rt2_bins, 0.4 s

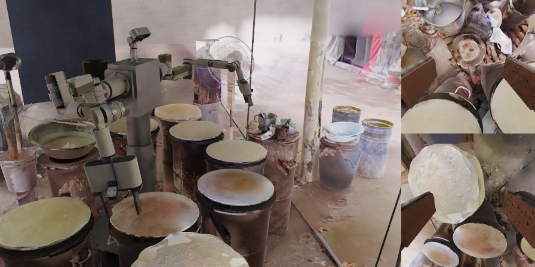R 461 -900 338, 17 5 -98, -95 -26 -18, 83. L 476 745 258, 29 19 -94, 54 -84 -1, 84. Camera 985 -1676 916, -32 88 -34, 94 34 0

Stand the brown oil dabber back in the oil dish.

1 128 128 128 128 128 128 0 128 128 128 128 128 128 0
